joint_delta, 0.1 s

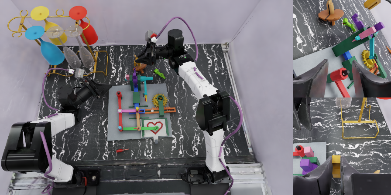R joints 17 136 118 1 -68 -17, 520 20 212, 6 99 -13, 100 -5 2, 13. L joints -1 104 40 55 41 -35, 425 175 129, 74 -66 -13, -44 -61 66, 40. Camera 73 -3 839, 37 -2 -93, -2 -100 1

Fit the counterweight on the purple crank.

R510529566412463467487 L500500500500500500501
